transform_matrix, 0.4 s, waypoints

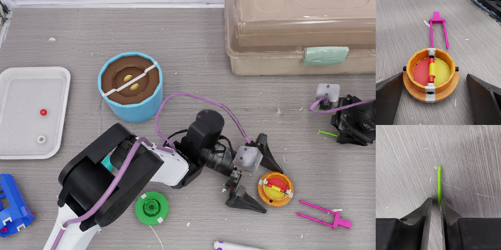R 367 -298 18, 14 49 -86, 95 -30 -2, 14. L 242 -130 18, -42 -90 -11, -91 42 2, 90. Camera 0 8 856, 42 4 -90, 2 -100 -4
right matrix: 0.266 0.954 0.136 0.367 0.818 -0.298 0.492 -0.298 0.510 -0.020 -0.860 0.018; gripper: 0.014
left matrix: -0.022 -0.909 -0.417 0.242 -0.105 0.417 -0.903 -0.130 0.994 0.024 -0.105 0.018; gripper: 0.090

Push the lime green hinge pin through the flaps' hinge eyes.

right matrix: 0.194 0.957 0.213 0.370 0.676 -0.288 0.678 -0.304 0.711 0.012 -0.703 0.025; gripper: 0.015
left matrix: -0.037 -0.917 -0.397 0.246 -0.089 0.399 -0.913 -0.136 0.995 0.002 -0.097 0.023
